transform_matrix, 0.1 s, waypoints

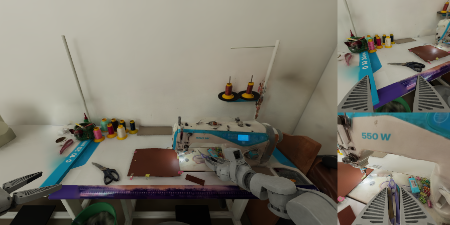R 386 -186 55, 83 29 -47, 33 -94 0, 29. L 230 489 109, 80 -37 -47, -42 -91 0, 119. Base. Camera -123 24 582, 89 0 -45, 0 -100 0
right matrix: 0.443 0.333 0.832 0.386 0.159 -0.943 0.293 -0.186 0.882 0.003 -0.471 0.055; gripper: 0.029
left matrix: 0.427 -0.417 0.802 0.230 -0.192 -0.909 -0.370 0.489 0.884 0.004 -0.468 0.109; gripper: 0.119
base: 0.000 0.000 0.000

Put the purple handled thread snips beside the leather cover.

right matrix: 0.443 0.342 0.829 0.380 0.164 -0.940 0.300 -0.183 0.881 0.003 -0.473 0.055; gripper: 0.000
left matrix: 0.431 -0.413 0.803 0.230 -0.195 -0.911 -0.364 0.489 0.881 0.000 -0.473 0.109
base: -0.001 0.000 0.000
